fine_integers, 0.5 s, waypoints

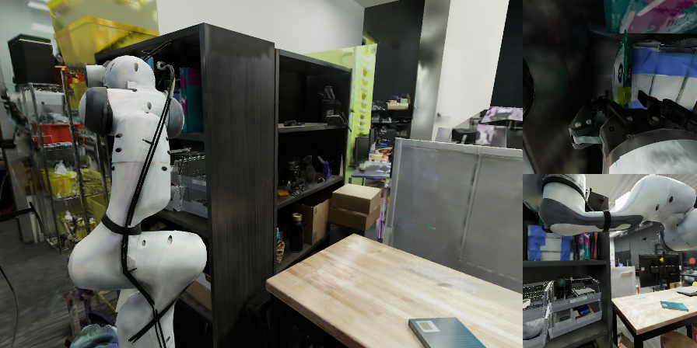R 620 405 685, 94 -34 0, 0 0 -100, 70. Camera -369 -431 580, 89 40 -23, 41 -91 0
62014,40500,68496,-10230,14569,-14590,6973

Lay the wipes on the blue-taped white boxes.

54404,43368,68567,-10208,14630,-14594,6967
